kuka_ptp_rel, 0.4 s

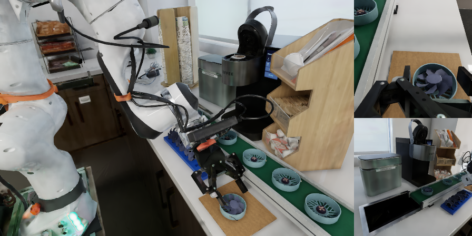R joints -25 5 6 -149 -90 125 -30, 372 -304 47, -2 -84 -54, -100 3 -1, 64. Camera 95 -566 488, 41 77 -48, 85 -52 -10

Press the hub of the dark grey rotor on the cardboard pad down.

PTP_REL {A1 -4.86, A2 -5.55, A3 -3.93, A4 0.30, A5 14.37, A6 15.61, A7 -20.21}
GRIP(23.9)
